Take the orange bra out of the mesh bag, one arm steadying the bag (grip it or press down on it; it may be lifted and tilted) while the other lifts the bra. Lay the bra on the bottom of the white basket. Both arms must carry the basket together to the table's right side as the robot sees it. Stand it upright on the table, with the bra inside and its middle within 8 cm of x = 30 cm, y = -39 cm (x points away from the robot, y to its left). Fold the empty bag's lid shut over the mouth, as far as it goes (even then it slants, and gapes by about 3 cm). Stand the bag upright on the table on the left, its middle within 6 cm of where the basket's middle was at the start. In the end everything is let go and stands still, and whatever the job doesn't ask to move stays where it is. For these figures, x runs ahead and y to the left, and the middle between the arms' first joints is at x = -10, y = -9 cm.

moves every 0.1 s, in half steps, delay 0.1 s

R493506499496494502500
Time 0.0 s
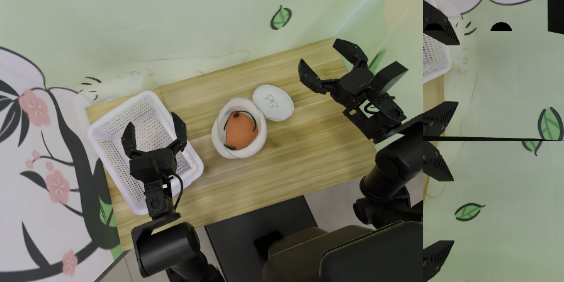C582 R568642337452526584587500550108e625672225 L460649294477530593597501524108e496676171

R485512496495490502500
R476526495490482507484
R461538491484472509484e537492521
R463544494482470510473e550488530
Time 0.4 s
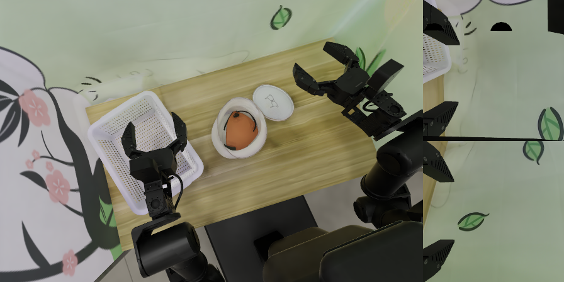C582 R562645335440528575579507560102e626672226 L460649294477530593597501524108e496676171

R466546497482468508480
R460550493480468509475
R456546495482468510483
R451554487480468509478e531484537
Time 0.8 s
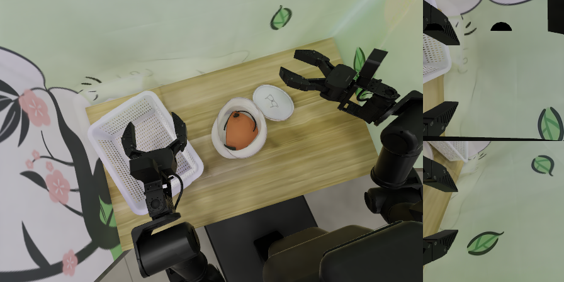C582 R553655332422532554561522576072e634670232 L460649294477530593597501524108e496676171

R448562481477470508485e528484538
R446570476475472507485
R441576469474474505491
R439576465474474505491
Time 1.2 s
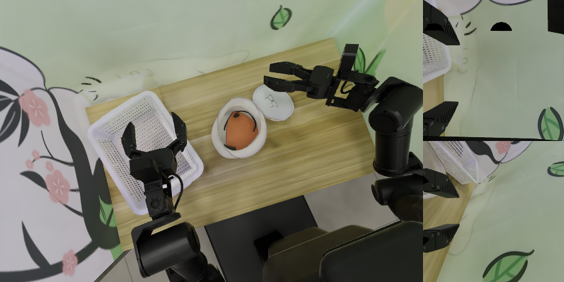C582 R540670326410534527540541582050e637668240 L460649294477530593597501524108e496676171

R439576465474476505494
R457558475479484502494
R471538484487490501500
R486514493496496502500
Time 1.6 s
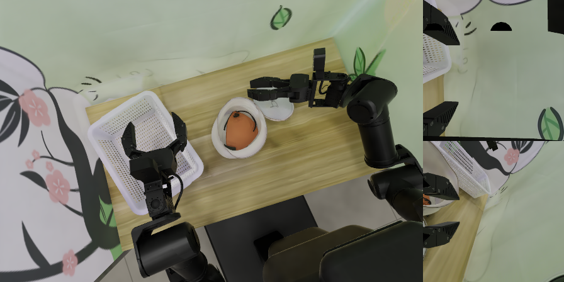C582 R532681321407534511529553580044e635667244 L460649294477530593597501524108e496676171

R495504498
hold
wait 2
R503506488498494495500
R507512477495490489500
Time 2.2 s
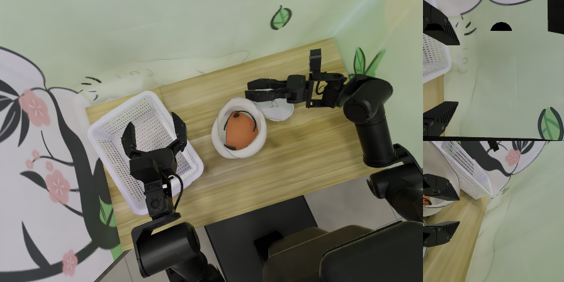C582 R530682320407535509528554579043e634667245 L460649294477530593597501524108e496676171

R506518473498492490500
R501526471499494492500
R498536470498496495500
R497536477
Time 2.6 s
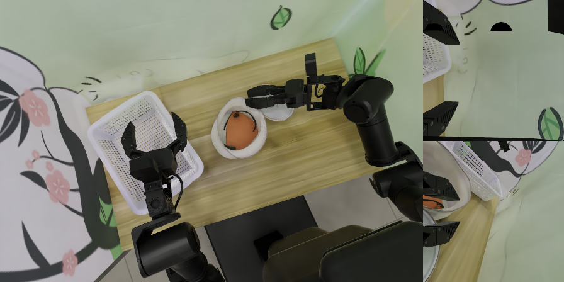C582 R531688314409541503527554579043e636666245 L460649294477530593597501524108e496676171

R496528482500498500460
R499520487500500500460
R501514493499500498469
R503508497499500498488
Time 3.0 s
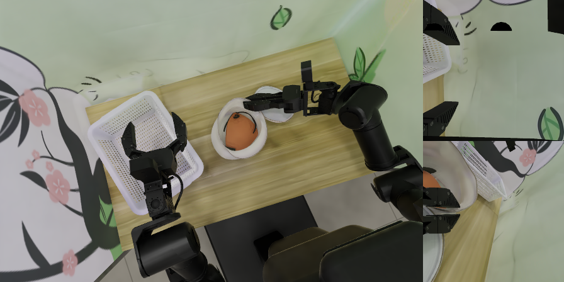C582 R530691312408540503526554580012e637667243 L460649294477530593597501524108e496676171

R504508498499500498490
R504508498499500498490
R504508498499500498490
R504508498
R504508498
R504508498
R502508499
R502508499
R502508499
R502506499
R502506499
R502508499
R502508499
R502506499
R502496499 L510498498503504497496
R502484499 L521496498506506493500
R503460501504504500491 L539494494511512486485
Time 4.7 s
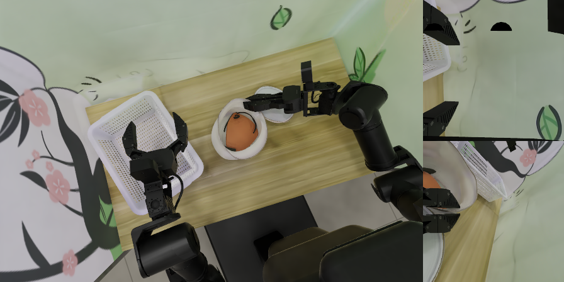C582 R530691311409541502526554580011e637667242 L461649294479529594598499522107e497676169

R502436504512508503491 L558490492517518479487e521494449
R501426502526514508491 L562492488518520477478e518490437
R505434502534518509491 L557500486516520478484
R508442494537520510492 L561500489516520476479
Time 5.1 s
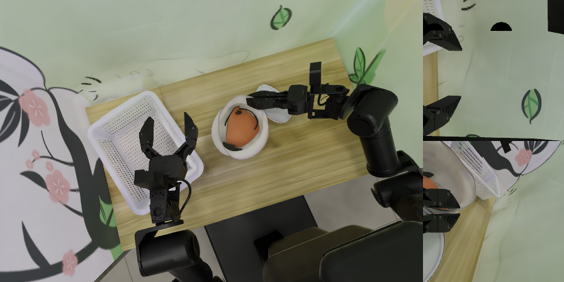C582 R532681312409539515533544583010e638668236 L474645293497517598598483506088e501675161

R508442492537520510492 L561500491514518472485e517488458
R505446487534520509492 L560500493510516472480e504490465
R504446489534518509492 L557510495501514473486
R506444489537518510492e533482442 L554506498499510472489
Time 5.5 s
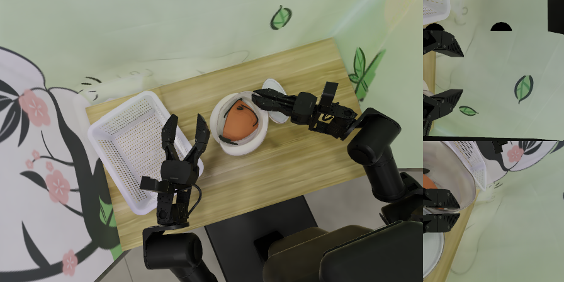C582 R534671313412528539545522586010e642667220 L487644291512507599593465491066e506673155

R509446490537518510492e533480451 L551506502495508469495e507498497
R509452485535514506492 L550506504490508467500e496500502
R508450488537514506492 L545514504486508469500
R511450491537514506492 L543508508484504468500
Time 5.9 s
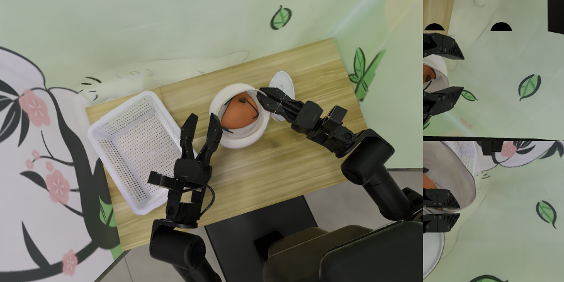C582 R537660312419508558557497582010e648664209 L499646291521509597580441488058e508673156

R512456493537512506492 L539508509481502467500e507508525
R515454495537512506492e513492494 L537506510482504469495e490506517
R518456496538512503492e512494503 L541512508482504469495
R517456495539510500492 L541512508482504469494
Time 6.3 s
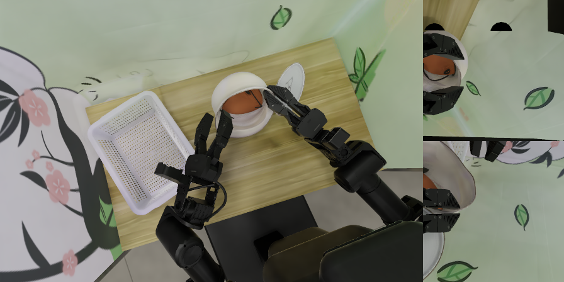C582 R541651311425489565565476572010e649662206 L507648293526517595563422497055e510674161

R520456496540510502492 L545510509481504467500e494502511
R523456497542508501492 L542510510481504467500e491502508
R523456499541508499492 L547514508481506467500
R525454502543510499492 L543512509481504467500
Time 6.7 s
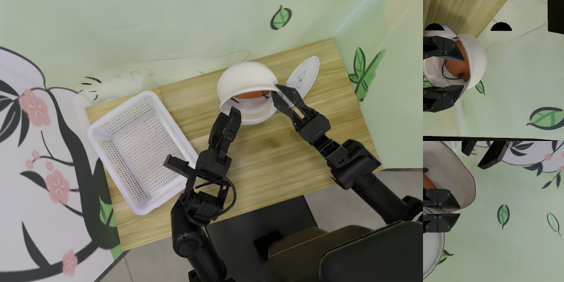C582 R545645309428473564569458559010e650662207 L515650294533522592544411506052e510675163

R524452500543510499492 L544508511481504467500e496502506
R524454500541508499492 L545508509481504467495e491502504
R526454500541508499492 L549512507481506467495
R523460503535506500492 L546512506482506469494
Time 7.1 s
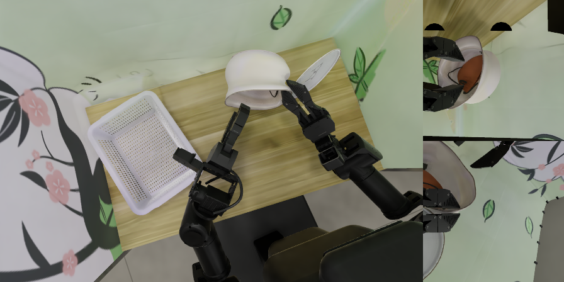C582 R549637308432456558571442539010e650663211 L524652296541526588521404518050e511675164

R519466503529506501492 L541508508482504469500e498502505
R512472503520504500492 L532504508488502477500e483502501
R510478502512502501492 L525506502492502486500
R507482501507502501492 L513502501497502493500
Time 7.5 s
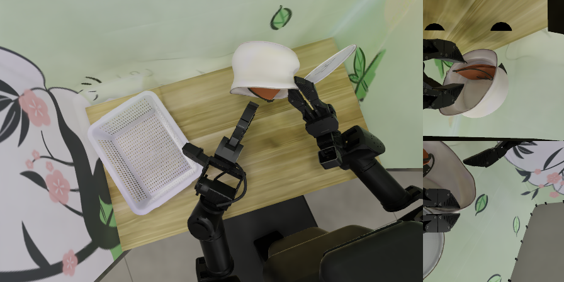C582 R552633308433447552572435526010e650664215 L531653297548526584503404528045e511675165

R503488501 L504502500e487500499
R503488501 Le487500499
R502486499
R502486499
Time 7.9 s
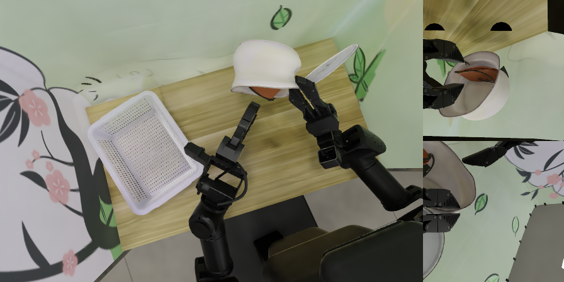C582 R552633309433447552571434525010e650664215 L532654297549526583501404529045e510675165

R502488499
R502494499
hold
hold
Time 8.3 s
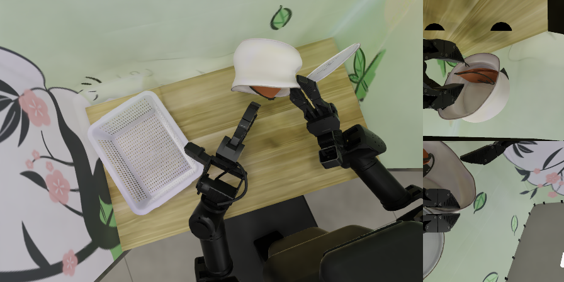C582 R552631309434446552572435524010e649664216 L532654297549526583501404529045e509675165

hold
L502504510505500491500
L506510519508498483500
L509530531512498473495e479498492
L513534540518498462495e472500497
L521540543507500475500
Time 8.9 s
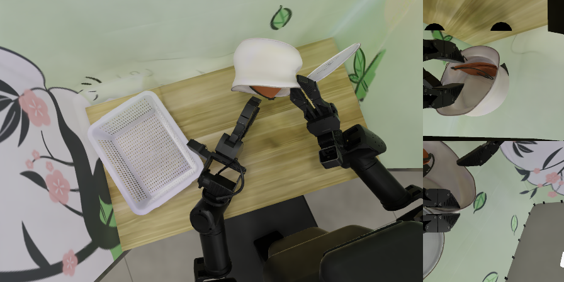C582 R552631308434446552572435524010e649664216 L533654302551508586485403518043e508675165

L528524549500500489500
L529502551e482506545
L530502548e469504544
L527504532501502502460
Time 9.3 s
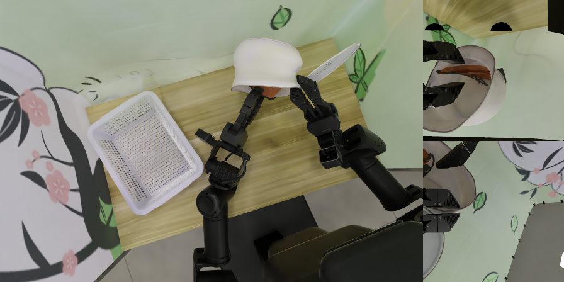C582 R552631308434446552572435524010e649664216 L538658312550502586476404516041e505676171

L518502521501502502460
L507504512500500500469e481500511
L502498505499500498488e481500506
R497504499 L503500501500500500491
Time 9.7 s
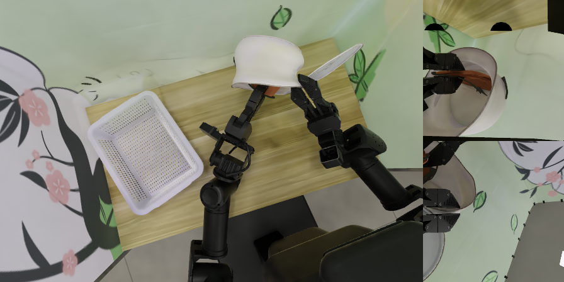C582 R553631309434445552572435524010e649664216 L540658316551502586477404516009e502677175

L503498501500500500491
L502498499500500500492
hold
L502496490
L502496480
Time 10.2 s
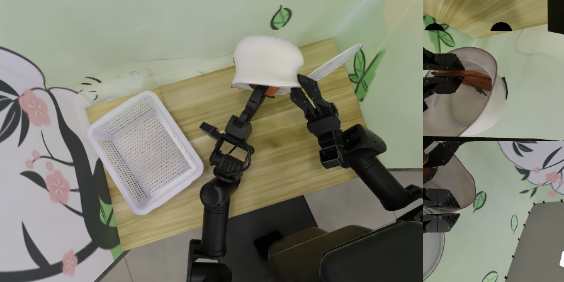C582 R553631309434446552572435524010e649664216 L541658315551502586477404516009e500676174

L502494455e465494459
L501494436e454488439
L499504418
L490514406
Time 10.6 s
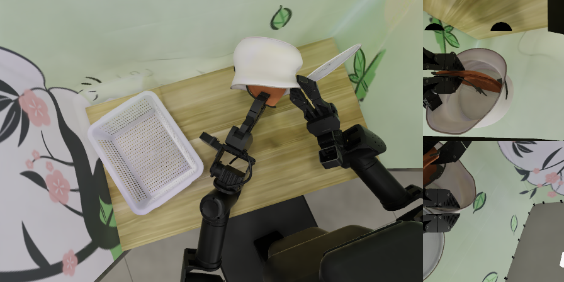C582 R552631308434446551572435524010e649664216 L541656306551502586477404516009e495674165

L477528401
L471530399
L476528419
L482522438
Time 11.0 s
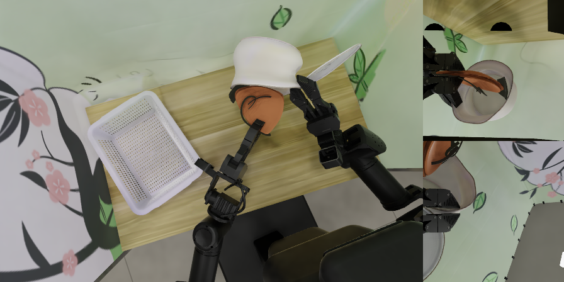C582 R552631308434446551572435524010e649664216 L536660287551501586476404516009e490668146

L490512467
L497508488
L499500498
hold
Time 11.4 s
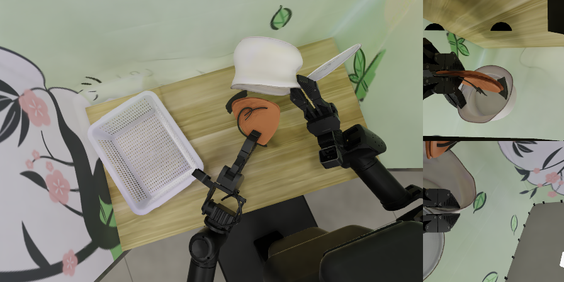C582 R553631309434446552572435524010e649664216 L535662281551502586477404516009e487662139

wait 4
L479502496494498501492
L457500492488494503492
R496504502496498502492 L425498487479490507492
R492506506492498501492 L407496482473488508492
R479514511483496501492 L396494482474484509492
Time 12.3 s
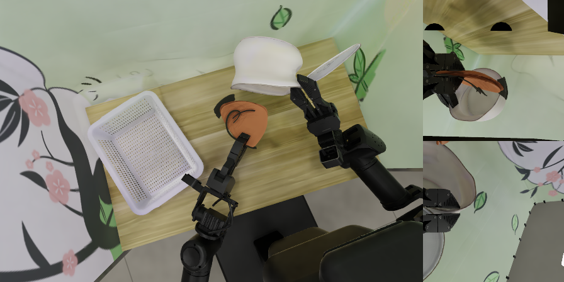C582 R552632310434447553572436527010e649664216 L521663278546517587478407530008e483659135

R470516515477494503492 L395494480473484508492
R458524518469492505492 L397498479474484509492
R451530523461492506492 L395500480477482512492e501488487
R449530524458492508492 L396504478477482512492e509496490
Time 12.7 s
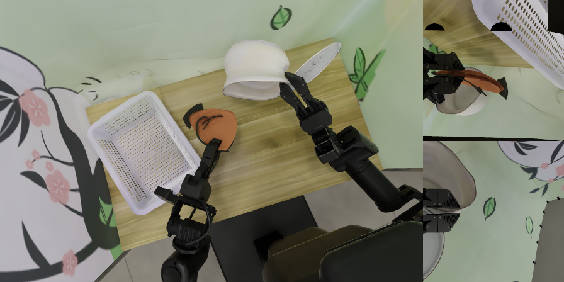C582 R545639315432460561572446544009e646666215 L501663273535538586480413546008e479654131

R449528524458492508492 L393504479479478511492
R454528524460492509492e487508515 L393508479481478512492
R459528522460492509492e492506521 L396512478481478512492
R465532520459492505492 L396516476482478514492e505504502
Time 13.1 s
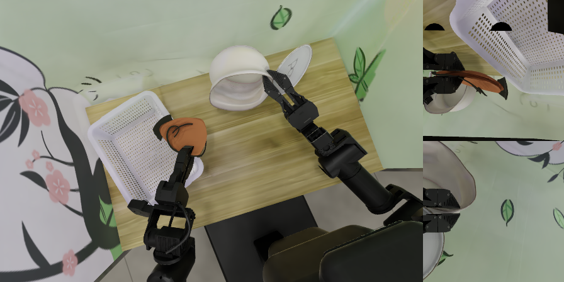C582 R537647321431476568572464560009e642668215 L482666269521552583480419555008e479653130

R471530519457492506492 L397514475483478516492e505508507
R479528518458494508492 L399518479484476513492
R487528521459496507492e497502523 L405522483485478511492
R491528519459496507492e501502532 L429538492489486509492
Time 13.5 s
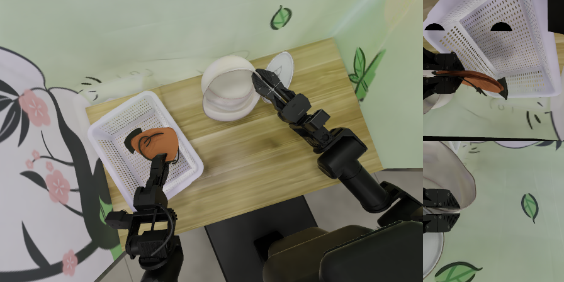C582 R532657325428497569569489571009e638669217 L463670264503564577479425563008e479653131

R491528519461496506492 L447550499494490507492
R494528520459496507492 L473568508496496502492e514514507
R493528523458496508492e480506539 L488580512e516518511
R493526525459498507492e480504550 L492578512
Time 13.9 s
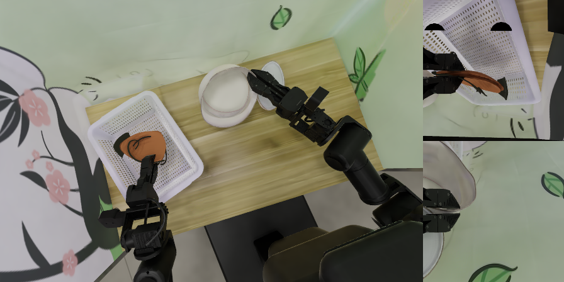C582 R531666328426516565567517573009e636670222 L453680264496567574480427565008e478654132

R496530526460496504492 L494574511
R496532526459496505492 L496558511
R496530530459498505492 L497546508
R495530528463498505492e478496560 L496530506
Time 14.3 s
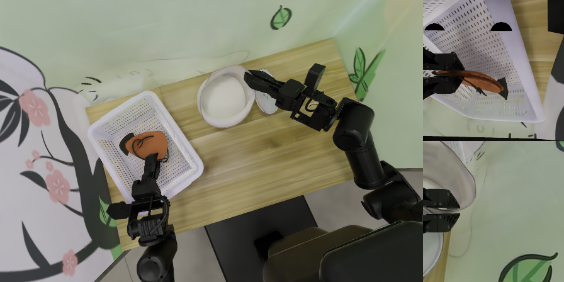C582 R529676332423534554564541565009e630671232 L452693267496567574479427565008e479656134

R497530528467500505492e493490558 L497522503
R502536519483500501492 L499510503
R500532509 L498504501
R497526499
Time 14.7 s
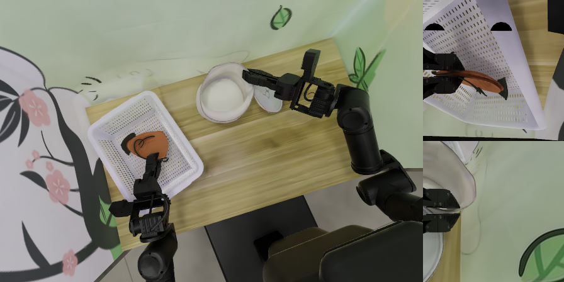C582 R529682336422541547562554557009e628670240 L452697267496567574479427565008e479656134

R498522496e524494505
R497508499e523494507
R499506498
R497500497
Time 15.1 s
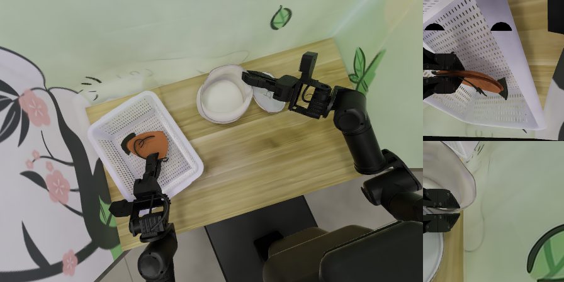C582 R529686336422541547562554557009e630669240 L452697267496567574479427565008e479656134

hold
hold
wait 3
R500498500500500500532 L500500500500498500527
R502498499500500500532 L500498500500498500527
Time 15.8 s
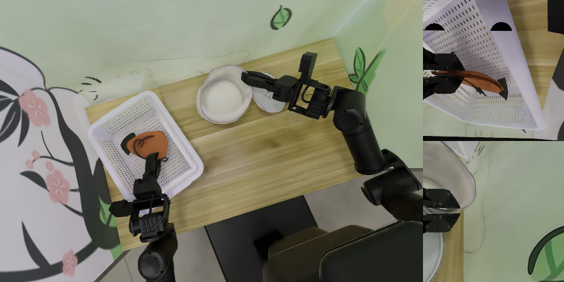C582 R529686336422541547562554557013e631669240 L452697267495567574478427565011e479656134

R502496499500500500526 L504496498500500500522
R504496500500500500510e517494508 L503496497500500500509
R511488500e524492509 L500492491
R519484498 L501488487
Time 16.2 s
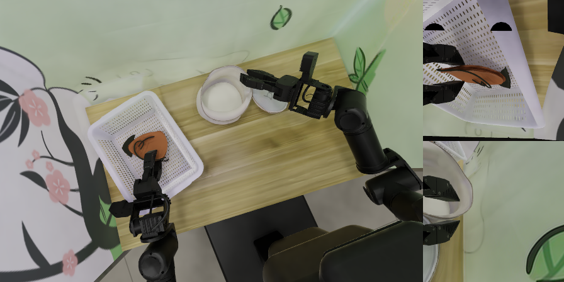C582 R530685336422541546562555557039e633668241 L452696267495567574478427565034e480656133

R534462498 L503474477
R548448501 L503464468
R548458479493512505505 L502458464
R541476454485520511505 L502456464
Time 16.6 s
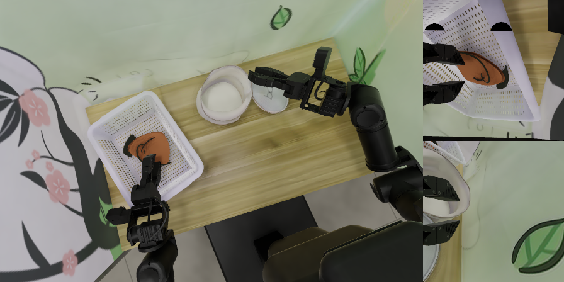C582 R536677335422541547562555555040e636668239 L452690263495567574478427564034e481653130

R530498424477526517511 L503444468498500501514
R532504418473534518509 L505434472498500501514
R528508409469534520513e507494366 L501444482501500502517
R528506409470534522509e519478369 L500460489501500502511e514504498
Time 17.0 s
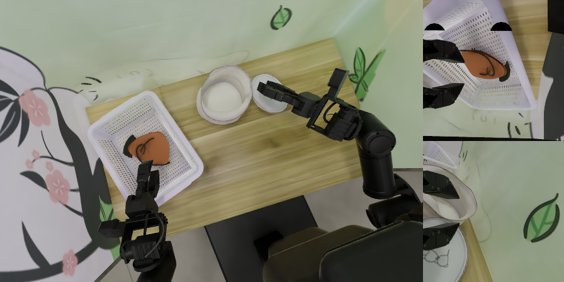C582 R543675321428541557564570531051e634670218 L453678257496567574478427565046e483650126

R525516408471530519513 L501482493500498500506e514510503
R521520412470530517509 L500492500
R513512449482518510517e511472436 Le503502501
R503528472486512508513e525480472
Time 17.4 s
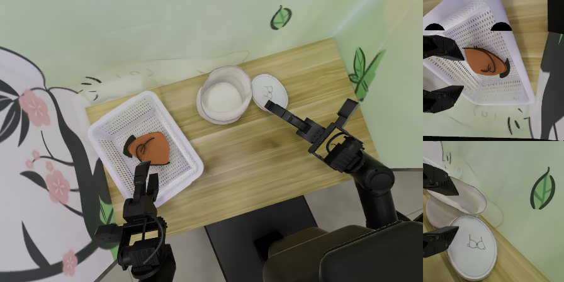C582 R549678306436543564558581503065e634665195 L453675256495567574478427565054e485651126

R503552481486514508509
R500544485489510505514e507488482 Le500500500
R500544489489510505511e513492494
R499556492488512507508
